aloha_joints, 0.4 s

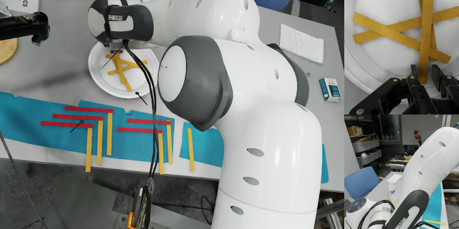R joints 17 62 11 -81 -17 142 5, 630 319 23, 0 0 -100, -52 86 0, 27. Camera 53 246 865, 45 -17 -88, 27 -91 31
[0.302, 1.079, 0.200, -1.413, -0.292, 2.471, 0.083, 0.31]

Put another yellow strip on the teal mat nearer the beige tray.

[0.294, 1.072, 0.206, -1.424, -0.292, 2.474, 0.081, 0.30]
